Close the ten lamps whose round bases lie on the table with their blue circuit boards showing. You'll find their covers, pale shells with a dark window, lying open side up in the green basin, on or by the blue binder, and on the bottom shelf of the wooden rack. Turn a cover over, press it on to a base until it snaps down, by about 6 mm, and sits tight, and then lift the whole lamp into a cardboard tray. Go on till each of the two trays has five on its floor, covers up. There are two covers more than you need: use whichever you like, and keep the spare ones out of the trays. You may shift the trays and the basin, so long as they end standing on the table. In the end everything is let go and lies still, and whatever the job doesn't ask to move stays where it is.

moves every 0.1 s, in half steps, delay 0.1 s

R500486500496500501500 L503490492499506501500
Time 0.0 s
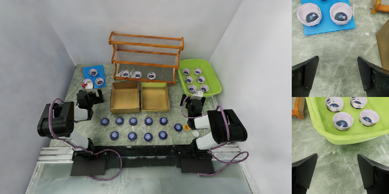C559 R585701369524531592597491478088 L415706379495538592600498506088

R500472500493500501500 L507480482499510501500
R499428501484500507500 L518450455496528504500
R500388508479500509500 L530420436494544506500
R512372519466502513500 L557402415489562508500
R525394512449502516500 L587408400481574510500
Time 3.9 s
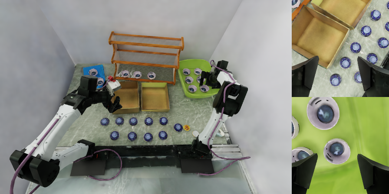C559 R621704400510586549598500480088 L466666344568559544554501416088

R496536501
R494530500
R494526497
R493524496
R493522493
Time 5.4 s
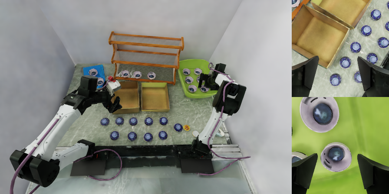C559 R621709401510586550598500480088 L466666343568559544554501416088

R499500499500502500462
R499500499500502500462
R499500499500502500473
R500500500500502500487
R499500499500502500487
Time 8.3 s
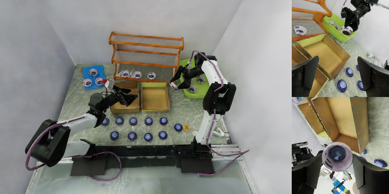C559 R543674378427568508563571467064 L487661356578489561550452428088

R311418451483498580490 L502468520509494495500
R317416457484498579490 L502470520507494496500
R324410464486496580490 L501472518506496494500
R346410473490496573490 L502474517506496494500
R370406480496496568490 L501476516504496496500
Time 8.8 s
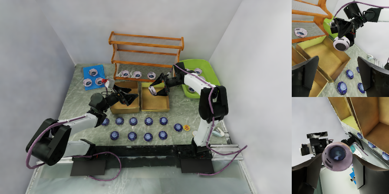C559 R507673367406535499531582451064 L488660357577488562551453428088

R407406490500496555490 L501476516506496497500
R434408492505496545490 L501478513506496497500
R459418495508494534490 L500486508
R480436497509494524490 L501498504
R493454496508494514490
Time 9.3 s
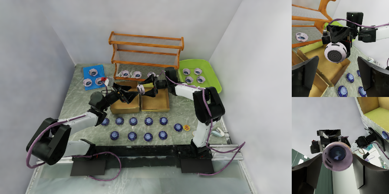C559 R496665367401516501513586450064 L488657358576485563551454428088

R497470491507492510490
R497480489504492507490
R497482489504492504490
R499488490503494503490
R499492493
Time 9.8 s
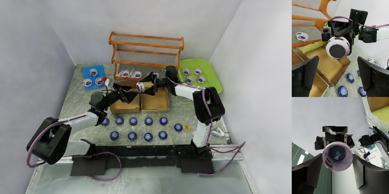C559 R496663366401513499511587451064 L488658359576485563551454428088

R497492494
R497494497
R499494499
R500494500
R501494501
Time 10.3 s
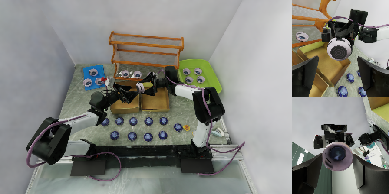C559 R496663365401512497512586451064 L488657359576485563551454428088

R501494501
R501494501
R501494501
R501494501
R500494503
R500494503
R500494503
R500494503
R500494503
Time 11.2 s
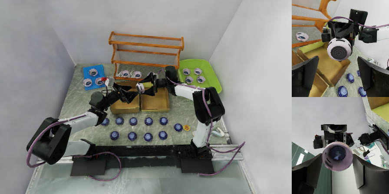C559 R496662365401512497512587451064 L488657359576485563551454428088

R500496503
R500498503
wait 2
L504500501501502499500
L510500504
L525504512501504496500
L538508519500504494500
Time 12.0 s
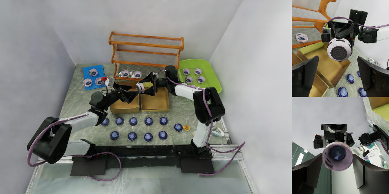C559 R496662365401512497512587452064 L490657359577484562550454426088

L541510522
L536508523
L522498517
L514496514
L504500510
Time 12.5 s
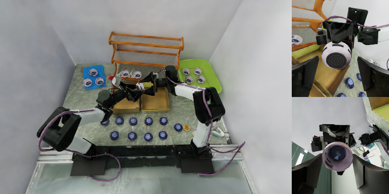C559 R496662365401512498512587452064 L497658362578482560548454425088

L500504508
L498508507
L498508507
L500506506
L500504503
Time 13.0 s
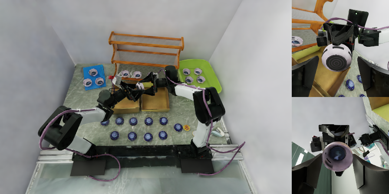C559 R496662365401512498512587452064 L497659363577482561549454426088

hold
hold
hold
L500502500500502500462
L500502500500502500462
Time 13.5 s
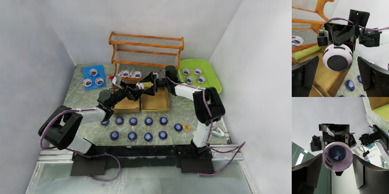C559 R496662365401512498512587452064 L497659363576482562549453426071

L500502500500502500473
L499500499501502499486
L499500499501502499486
L500500500501502499486
R500500500500500500525
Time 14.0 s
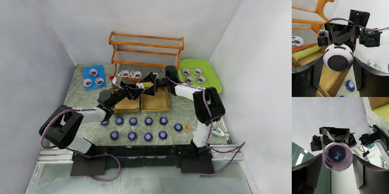C559 R496662365401512498512587452064 L497659363576482562549453426064

R500500500500500500525 L501500496
R511502506500500500521 L493500490
R521502510 L482500487499502501490
R555508519504502490500 L468510472491498514490
R586516526507502482500 L456520460483494525490
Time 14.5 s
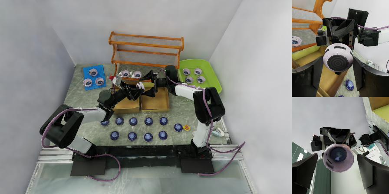C559 R497662366401513499512588453087 L496658362577482561547453425064

R631526529513506465500 L456546440464490549490
R658534523517508451500 L462578434451486570490
R674544508518508438500 L467626431430482592490
R685558497517508428500 L470654432419478606490
R692572501519510421500 L462672426411474618490
